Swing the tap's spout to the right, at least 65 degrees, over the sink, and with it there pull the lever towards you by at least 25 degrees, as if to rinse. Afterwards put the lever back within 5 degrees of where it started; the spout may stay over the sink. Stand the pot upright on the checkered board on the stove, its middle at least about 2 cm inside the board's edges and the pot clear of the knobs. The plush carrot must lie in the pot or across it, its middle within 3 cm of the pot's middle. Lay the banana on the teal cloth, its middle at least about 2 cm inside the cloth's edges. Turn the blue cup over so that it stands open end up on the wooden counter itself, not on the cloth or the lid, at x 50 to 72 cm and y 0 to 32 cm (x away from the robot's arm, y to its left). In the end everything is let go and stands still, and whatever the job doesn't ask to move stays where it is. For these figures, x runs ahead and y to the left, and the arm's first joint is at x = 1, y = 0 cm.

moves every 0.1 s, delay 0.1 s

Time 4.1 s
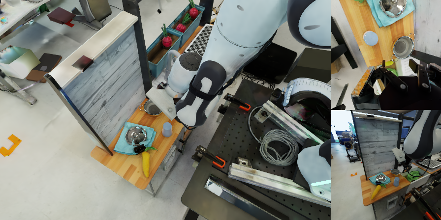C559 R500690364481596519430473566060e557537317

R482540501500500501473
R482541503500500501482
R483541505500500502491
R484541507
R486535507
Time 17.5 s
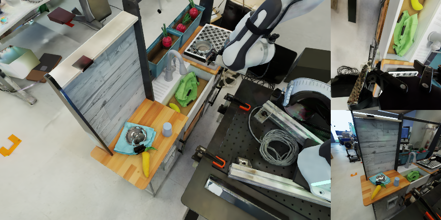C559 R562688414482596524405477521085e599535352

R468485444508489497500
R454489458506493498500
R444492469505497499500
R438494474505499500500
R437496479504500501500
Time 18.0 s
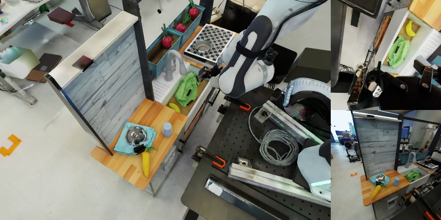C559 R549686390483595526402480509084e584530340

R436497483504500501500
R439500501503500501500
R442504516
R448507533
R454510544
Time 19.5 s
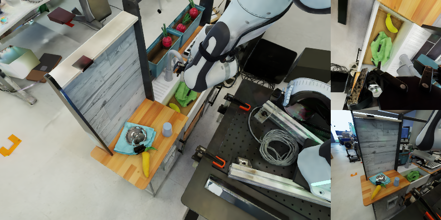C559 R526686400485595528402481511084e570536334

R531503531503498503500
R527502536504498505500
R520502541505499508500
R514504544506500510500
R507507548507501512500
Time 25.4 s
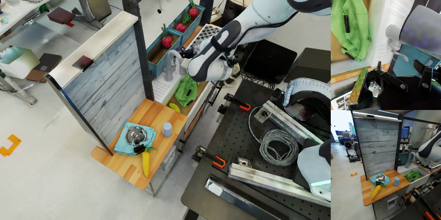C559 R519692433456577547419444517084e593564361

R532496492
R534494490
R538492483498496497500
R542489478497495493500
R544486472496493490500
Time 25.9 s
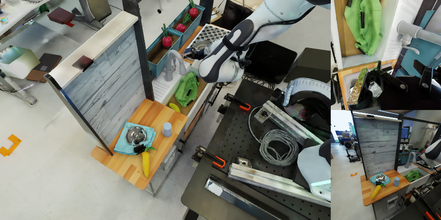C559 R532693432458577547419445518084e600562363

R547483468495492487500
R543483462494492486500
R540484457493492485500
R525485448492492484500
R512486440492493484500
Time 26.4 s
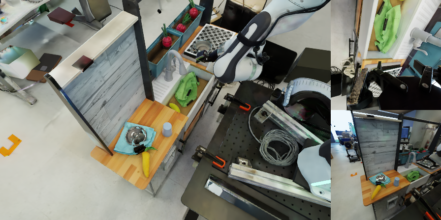C559 R549689421467585541410458514084e603547359

R499486436493493484500
R491486434493493485500
R481488441494494487500
R473489450496495490500
R462492462497497494500
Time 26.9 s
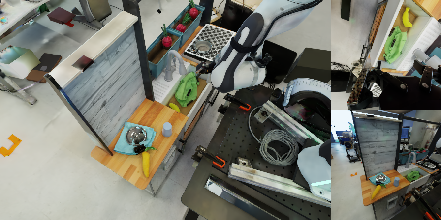C559 R547686399479593532404475509084e587535346

R453495470498499497500
R449498480
R445501489
R445502504
R446504517
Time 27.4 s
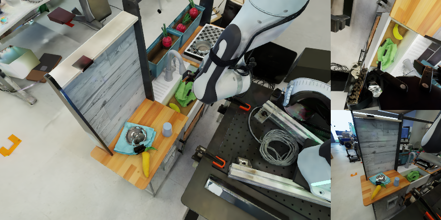C559 R531684387482594530402479507084e573532334

R458507528
R469511535
R484514536
R494515534
R497514527
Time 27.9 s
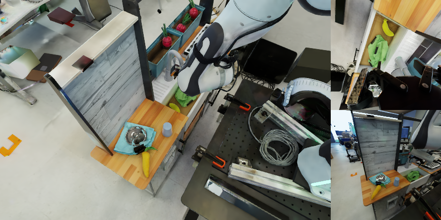C559 R520683395482594530403479508084e567534329

R497512520
R495510513
R493508508499497499500
R492508505498497499500
R492508504498497499500
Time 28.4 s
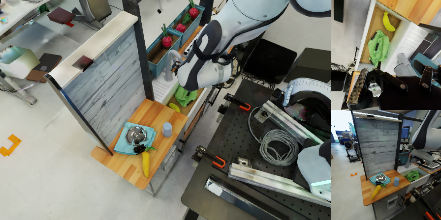C559 R522685401483594531403479510084e567537332

R492507504
R493507505
R494506505
R496505504
R498504502
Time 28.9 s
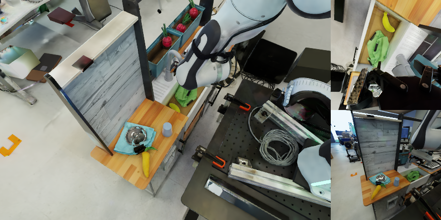C559 R520686401483594529402480508084e567538332

R499502500
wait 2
R500498499
R500498499
R500498499
R500498499
R500498499
R500498499
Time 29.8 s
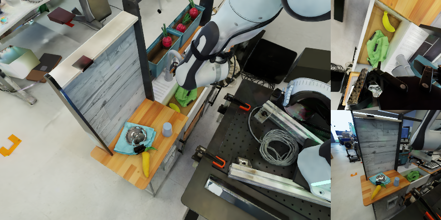C559 R520687402483594529402480507084e566539333

R500498499
R500498499
R500498499
R500498499
R501498499
R501498499
R501499499
R501499498
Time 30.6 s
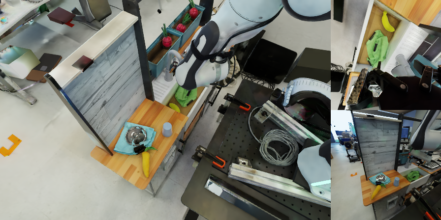C559 R520687402483594529402480508084e566539333

R502500498
R502500498
R501500498
hold
hold
hold
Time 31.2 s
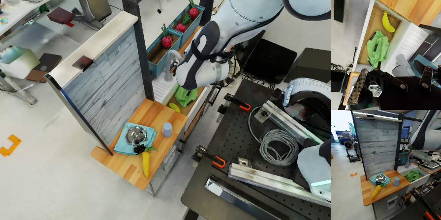C559 R520687402483594529402480508084e567539333

hold
R503500500
R507500500
R516500503
R524500506
R529499512
R532498516
R530498521502499502500
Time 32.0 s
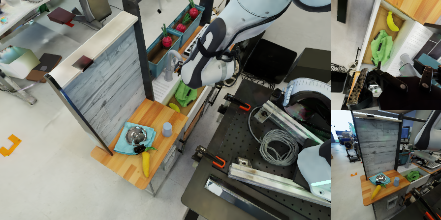C559 R526687403484595528402480509084e571537336

R527498523503499502500
R524500526504500504500
R521501528504500505500
R516503530504501506500
R514505533505502507500
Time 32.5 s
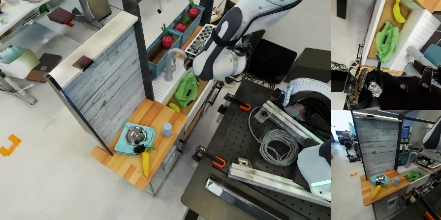C559 R536686410480594530403476510084e581537344

R509508536506503508500
R505512538506503509500
R499514540506503510500
R496515541506504511500
R492515540506504511500
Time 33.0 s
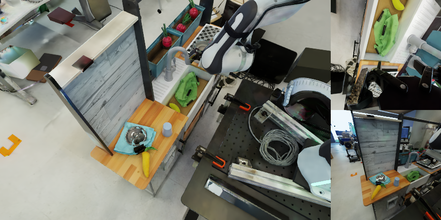C559 R541685420473590534407467513084e593541353

R490515538506504511500
R488515535506504511500
R486515533505505510500
R486515529505504509500
R487514525504504508500
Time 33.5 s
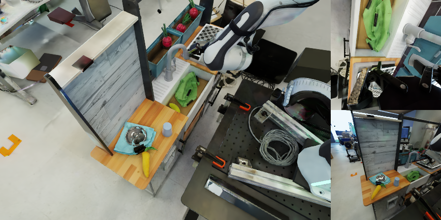C559 R539686430465585539411456514084e602548360

R489513520504504507500
R492513516503504506500
R495512513503503504500
R497511510502503503500
R498510509502502502500
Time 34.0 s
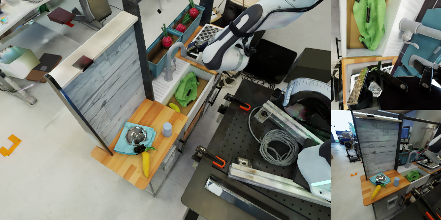C559 R536688435460581542415450515084e605555362

R499509508502502502500
R499509508502502501500
R500509507
R500507505
R500504503
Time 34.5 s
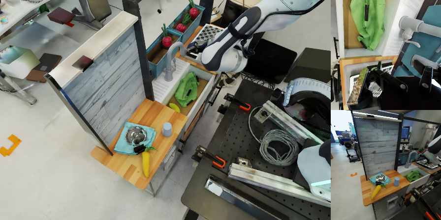C559 R536689436459580544416449516084e605557363

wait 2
R499498499
R499498499
R500498498
R500498498
R501499498
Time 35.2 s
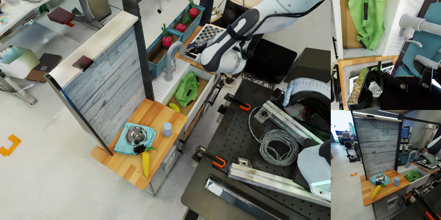C559 R535690437459580544416448516084e605559364

R501499499
R502499499
R502499499
R502499499
R502499499
R502499499
R502499499
R502499499
R502500499
R502500498
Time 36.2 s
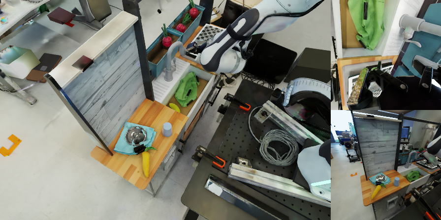C559 R535690437459580544416448515084e605559364

R502501498
R501501499
hold
hold
hold
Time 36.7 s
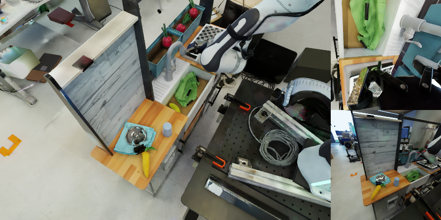C559 R536690437460580544415449515084e605558363

R497500497500501502500
R495501493
R487502487501502505500
R480503482502502507500
R471503485501503507500
R465505491501502506500
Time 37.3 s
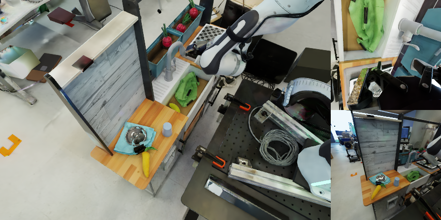C559 R533690433458579545416447515084e603559363

R462505500501502505500
R460504507501503504500
R466504511501503504500
R474506511501503503500
R485509510500502502500
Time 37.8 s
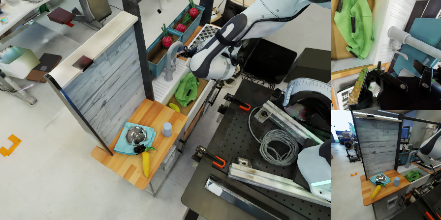C559 R522689431456578545418445515084e597560362

R493510510
R497510509
R498510508
R498509506
R497509505
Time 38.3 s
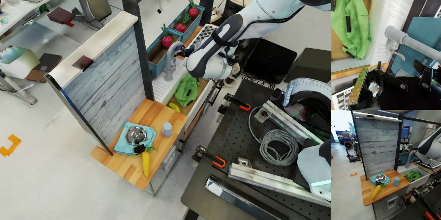C559 R520689432456577546418445515084e595561361

R497508505
R497506504
R497503502
R497500501
R497498499
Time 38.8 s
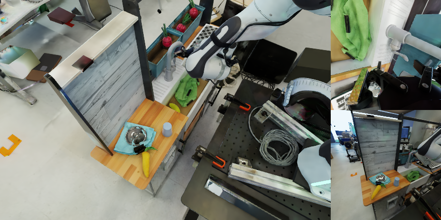C559 R520692434457577546419444517084e595564362

R497497498
R498497498
R500498498
hold
R501499499
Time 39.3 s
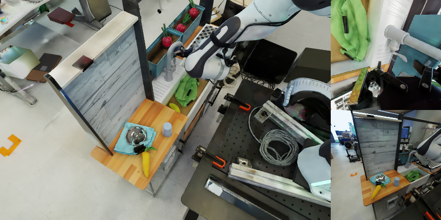C559 R519692434456577546419444517084e595564362

R502499499
R502499499
R502499499
R503499499
R503499499
R503500499
R502499499
hold
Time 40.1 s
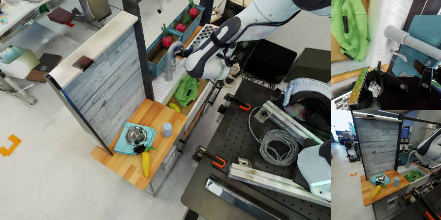C559 R519692434456577546419444517084e595565362

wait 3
R499500501
R499502502
R497508504
R495514507
R493518509
R491523512
R491524513
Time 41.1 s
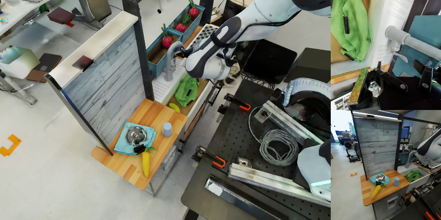C559 R519692434456577545419444517084e595565362

R491523513
R491520512
R492517510
R494514508
R497512507
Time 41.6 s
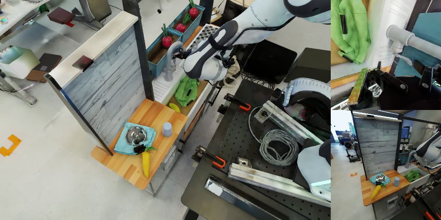C559 R517696435455577545419443518084e594569363

R503512503
R508512500
R512513497
R516514494
R516514493
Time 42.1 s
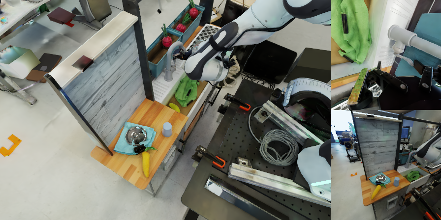C559 R518697435455577545419444516085e595570363

R515514494
R511512497
R506509499
R502507501
R500506502
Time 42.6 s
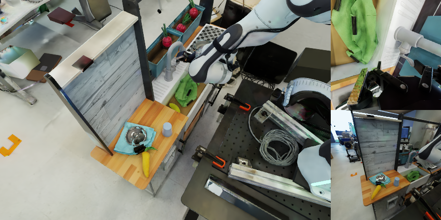C559 R522700433456578544418445517085e597570364

R500506502
R500506502
R500506502
R499505502
R499503503
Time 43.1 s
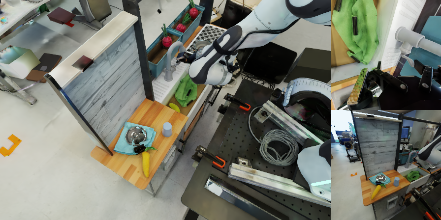C559 R523700432456578545419444517085e597571364

R498501504
R498500504
R499499503
hold
hold
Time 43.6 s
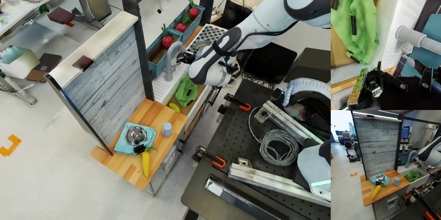C559 R523701434456577546419443517085e597573364

hold
hold
hold
hold
hold
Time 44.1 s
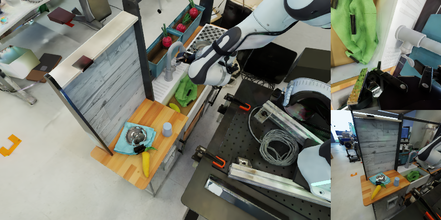C559 R522701434456577546419443517085e597573364

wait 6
R501495497
R503490496
R506479493
R510468491499501500500
R521470483494505498500
R532476475488509495500
R539487469483512494500
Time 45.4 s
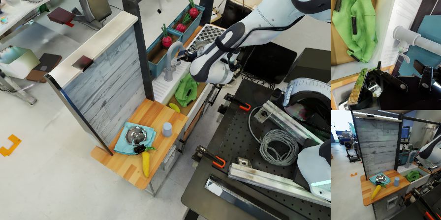C559 R524697432456578545420444519085e599568364

R540494466481513493500
R533508475486511494500
R525521483491508495500
R515533490495506497500
R508542495498505498500
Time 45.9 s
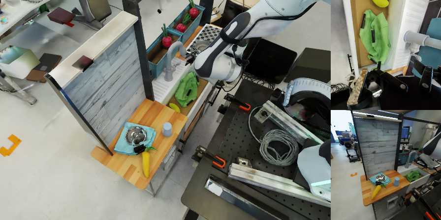C559 R535699423464587535419452535085e599559362

R497532504501504500500
R487519514504504502500
R478503522506503504500
R473493526508503505500
R472487526507503505500
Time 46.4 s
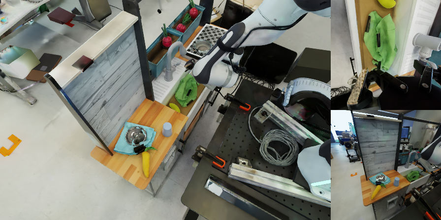C559 R534707422464587535420452537085e598566363

R473485524506503504500
R475486521504503503500
R477487518503503502500
R482490514501503501500
R486493511
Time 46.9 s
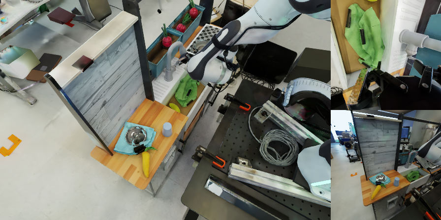C559 R525702429461583539422447534085e596567363

R492496508
R496498507500503499500
R499499505500503499500
R499499505500503499500
R500499505500503499500
